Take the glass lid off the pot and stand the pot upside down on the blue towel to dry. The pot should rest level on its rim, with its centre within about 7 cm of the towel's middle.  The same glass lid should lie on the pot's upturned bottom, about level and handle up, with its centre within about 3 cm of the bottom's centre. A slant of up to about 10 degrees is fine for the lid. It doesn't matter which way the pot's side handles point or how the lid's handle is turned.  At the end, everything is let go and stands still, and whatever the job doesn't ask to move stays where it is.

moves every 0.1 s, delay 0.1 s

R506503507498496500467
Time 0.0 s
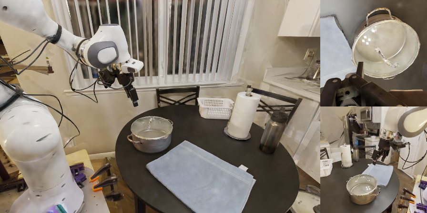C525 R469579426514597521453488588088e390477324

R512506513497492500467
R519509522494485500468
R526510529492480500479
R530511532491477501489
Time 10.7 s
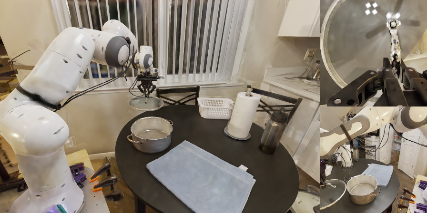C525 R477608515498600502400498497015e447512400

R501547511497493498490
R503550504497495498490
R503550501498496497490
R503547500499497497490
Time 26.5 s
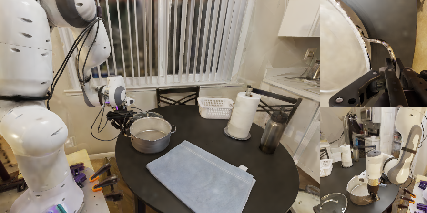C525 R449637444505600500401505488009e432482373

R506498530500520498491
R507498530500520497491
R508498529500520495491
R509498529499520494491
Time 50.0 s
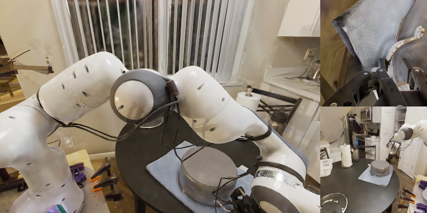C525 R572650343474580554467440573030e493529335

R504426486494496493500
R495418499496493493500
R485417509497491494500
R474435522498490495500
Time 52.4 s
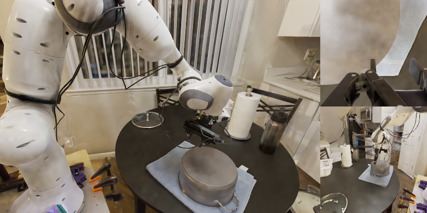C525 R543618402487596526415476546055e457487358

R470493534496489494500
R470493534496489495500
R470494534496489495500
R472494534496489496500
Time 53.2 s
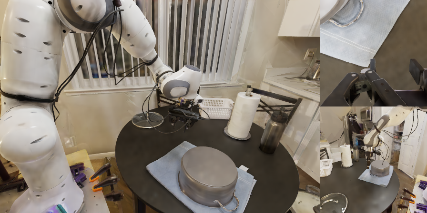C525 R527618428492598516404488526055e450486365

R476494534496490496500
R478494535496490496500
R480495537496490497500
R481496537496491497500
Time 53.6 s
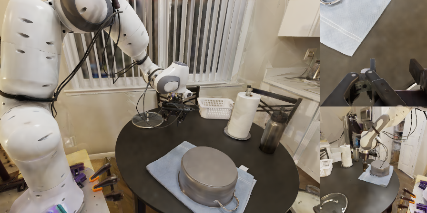C525 R518617440495599511401493515055e447486369

R482499538496491498500
R482501538495491498500
R483502538495491499500
R482503538494492500500
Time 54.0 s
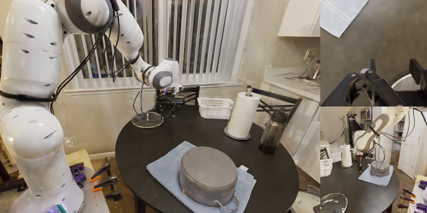C525 R511616453498600509400498505055e445487373

R482502538494493500500
R483502538494493500500
R483502539494493500500
R483502538493493500500
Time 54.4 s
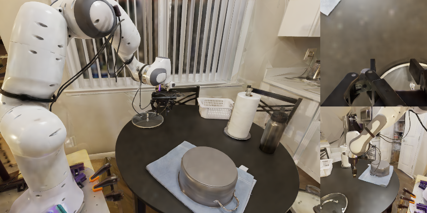C525 R504616466500600506400500497055e444490379

R483502538493494500500
R483502539494496501500
R484502539495498501500
R485502539496499501500
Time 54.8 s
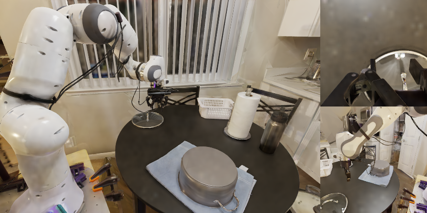C525 R496616479501600503400501490055e443494385

R485502539496500501500
R484502539496500501500
R484502540496501501500
R484502540497501501500
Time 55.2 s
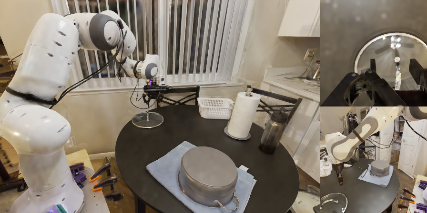C525 R489616491501600503401501490055e443500392

R484503540497500501500
R486503537496500501500
R492503528496500501500
R495504523496501500500
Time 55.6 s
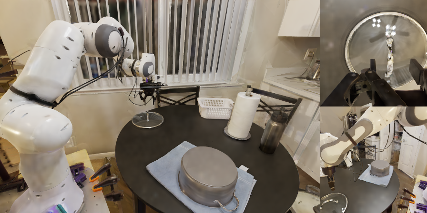C525 R482616504500600503401500489055e442506398

R497505519496501500500
R497506516496500500500
R497505514497500500500
R498505511497500501500
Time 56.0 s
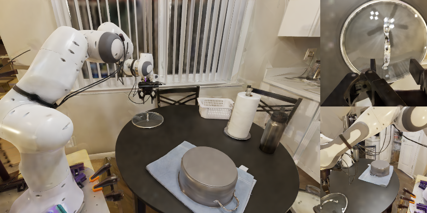C525 R479617511501600503401501490055e441511402

R499504508496500501500
R500503506496500501500
R500502506496500500500
R500502505497500500500
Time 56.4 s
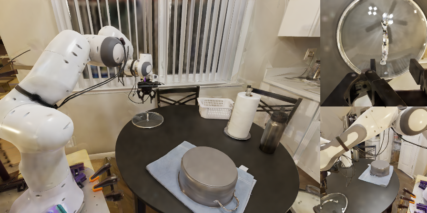C525 R478618514500600502401500490055e441515404

R499502504497500500500
R501502501496500500500
R502502498496500500500
R503501497496500500500
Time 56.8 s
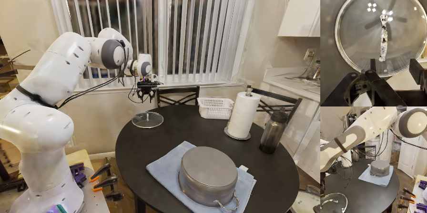C525 R477619517500600503401501490055e441517405

R504501496496500500500
R503500495496500501500
R503500495496500501500
R503500496
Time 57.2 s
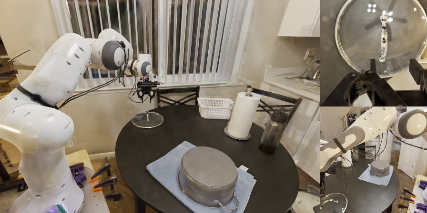C525 R477619516500600501401500490055e441518406

R503501498
R503501498
R503501499
R502500499
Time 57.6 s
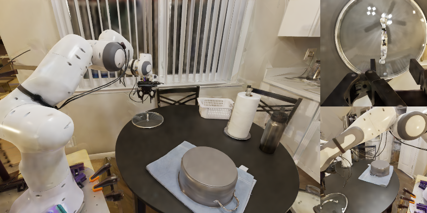C525 R477619516500600499401500490055e441519407

hold
hold
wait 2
R500515499
R500530498
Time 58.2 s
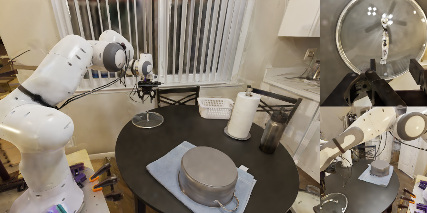C525 R478619516500600499400500490055e441520407

R501541498
R502550500
R503553502503500499500
R503550502503500499500
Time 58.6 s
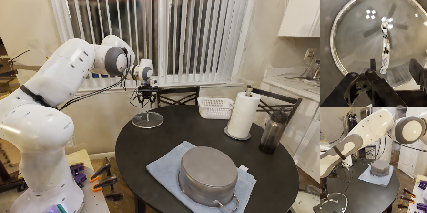C525 R477630514499600497401499490055e442524408

R503540503503500498500
R503530503503500498500
R502517505503500499500
R502509505503500499500
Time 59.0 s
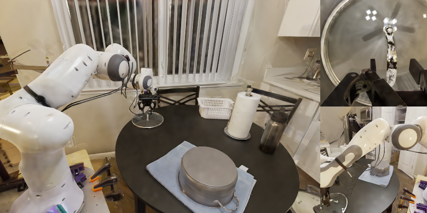C525 R478643514499600497401499490055e443530410

R502503506503500499460
R502501506503500499460
R502501506503500499460
R502502505503500499460
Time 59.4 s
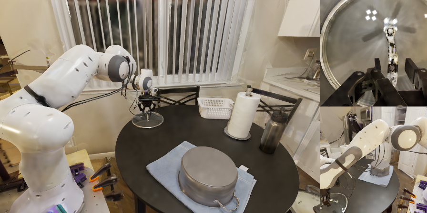C525 R478644514499600497401499490038e443531410

R502502505503500499467
R502502505503500499477
R501502504502500499485
R500502503502500499485
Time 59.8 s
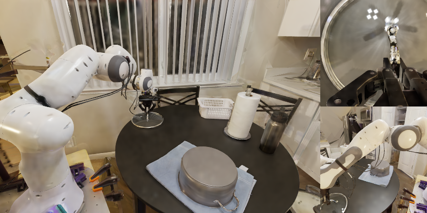C525 R478644514500600499401499490015e443531410

R500502502501500499485
R500502501
R499502500
R499502499
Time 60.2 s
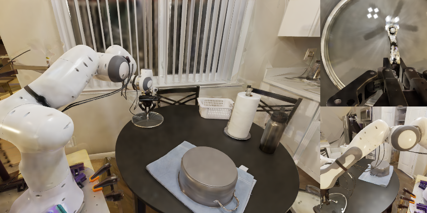C525 R478644515500600500401500490015e443531410

R499502499
R499493498
R499485498
R499463498
R499441498
R499420498
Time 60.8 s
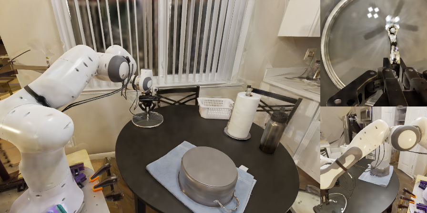C525 R479643516500600501401501490015e443530410

R498425495
R496418492
R495416489497500502490
R494412488497500502490
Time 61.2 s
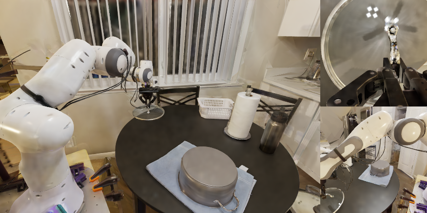C525 R480627518502600502401502490015e442523408

R494429489498500502490
R494447490
R493466491498500502490
R493478490497500503490
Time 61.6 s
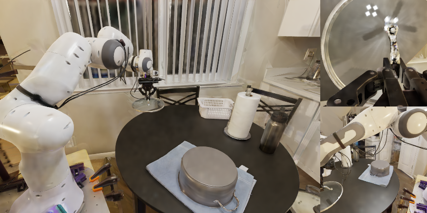C525 R480612518502600502401503490015e441517405

R493482490497500503490
R494480492498500502490
R496479495
R497481496
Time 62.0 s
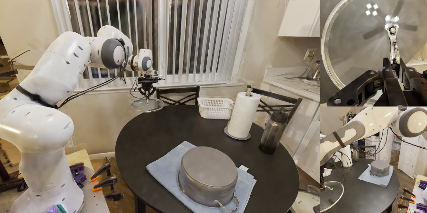C525 R479611516501600500401501489015e441516405

R499487497
R500495497
R500502498
R499506499
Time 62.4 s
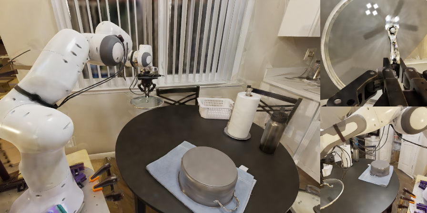C525 R478606515501600500401501489015e441513404

R499506500
R499503502
R500501504
R501500505
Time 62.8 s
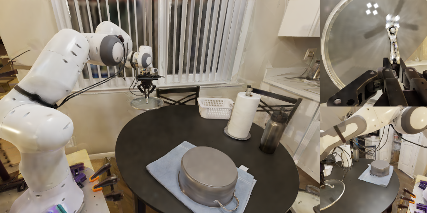C525 R478607514500600498401500489015e441513403

R501500505
R501500505
R501500504
R501500503
R501500502
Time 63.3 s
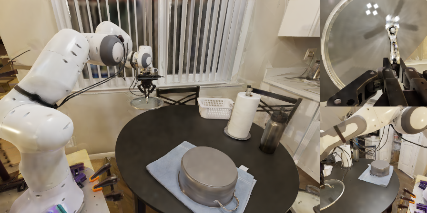C525 R478607515501600499401500489015e441513403

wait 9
R507501489
R514501477
R520501464
R523500452
R522497444
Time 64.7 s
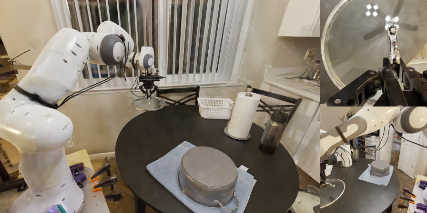C525 R483608512501600501400501491015e442512402

R513494454
R510493452
R508493451
R511494447
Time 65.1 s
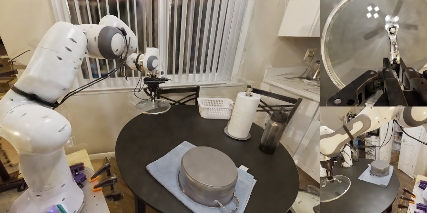C525 R490608502501600500400501492015e444506396

R507495455
R509495453
R510495452
R512495448
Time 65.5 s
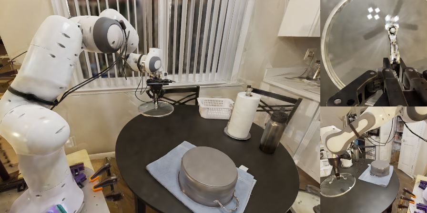C525 R496608492501600500400501492015e445500391

R508494457
R509494455
R509494453
R511494449
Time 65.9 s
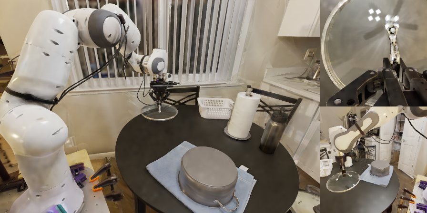C525 R501608482501600500400500492015e446496386

R507494458
R508494456
R509494455
R511494450
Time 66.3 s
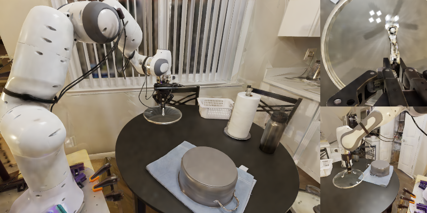C525 R507608471500600499400500492015e446492381

R506494459
R507494457
R508494456
R511494452
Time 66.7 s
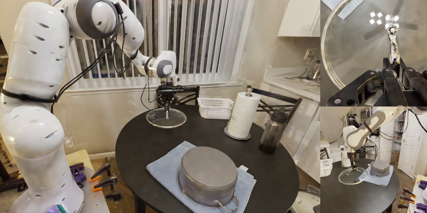C525 R513608461500600499400500492015e447490377

R506494461
R507494459
R508493458
R510494453
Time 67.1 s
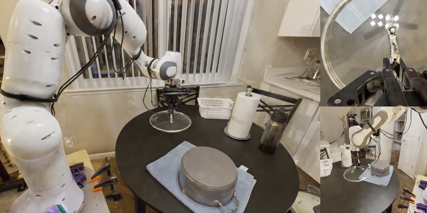C525 R518609451500600499400500492015e447488373

R506494462
R507494460
R508494458
R510494454
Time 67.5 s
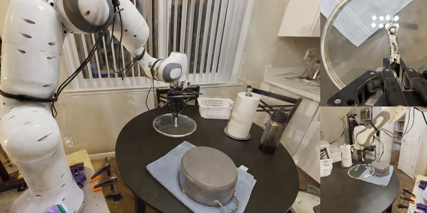C525 R524609441500600499400500492015e448486369

R506494463
R507493461
R507493460
R510494456
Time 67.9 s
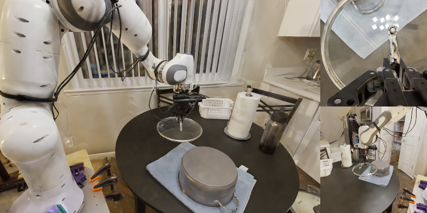C525 R530608431500600499400500492015e448485366

R505494465
R506494463
R507494461
R510494457
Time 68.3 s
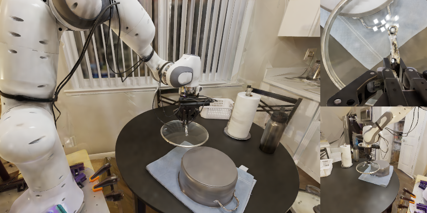C525 R535608421500600499400500492015e449484363

R505494465
R506494464
R507494463
R510494459
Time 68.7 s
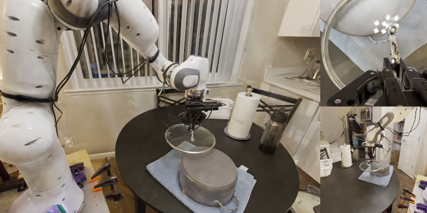C525 R541608410500600499400500492015e450484360

R505494467
R507494465
R508494463
R510495459
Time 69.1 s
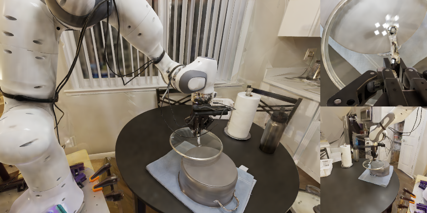C525 R546608400500600499400500492015e452484358

R506495468
R508495467
R510495466
R512495465
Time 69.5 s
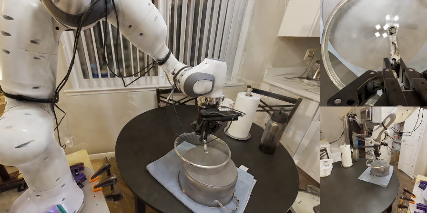C525 R551608390500600499400500492015e453484355

R510496471
R508503477
R506510485
R504514490
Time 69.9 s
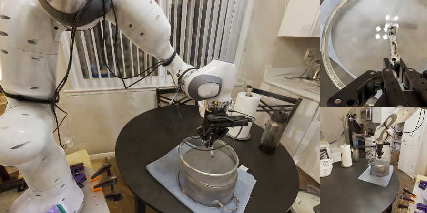C525 R555608381501600499400501492015e454484353

R504516492
R504515492
R504512492
R504509493
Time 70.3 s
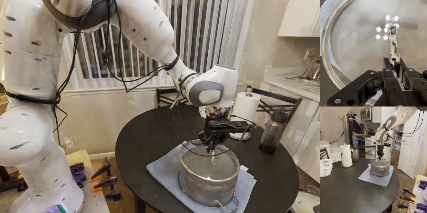C525 R556612378500600499400500492015e456485353

R503505494
R502505496
R501506498
R501507499
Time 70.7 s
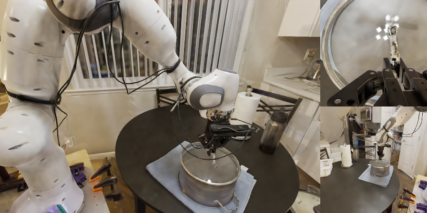C525 R556615377500600499400500492015e458486353

R500505499
R500504499
R500504499
R500504499
R500504499
R500504498
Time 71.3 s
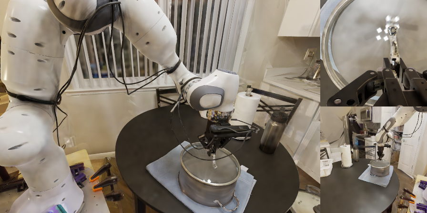C525 R557615377500600500400500491015e458486353

R499504498
R499504498
R499504498
R498504499
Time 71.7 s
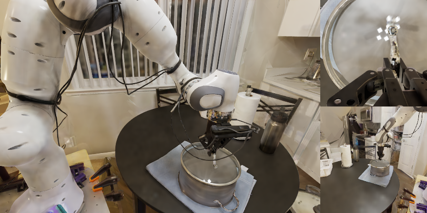C525 R557615377501600500401501489015e458487353

R498504499
R498504499
R498504499
R498504499500501501540
R498504499500501501540
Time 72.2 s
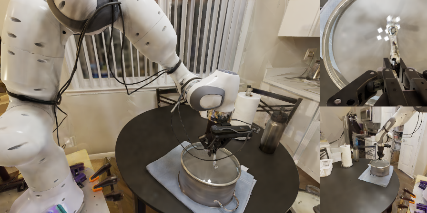C525 R557615377501600500401501489015e459487353

R498504499500501501539
R498501501500500501530
R498497503500500500521
R499494504500500500511
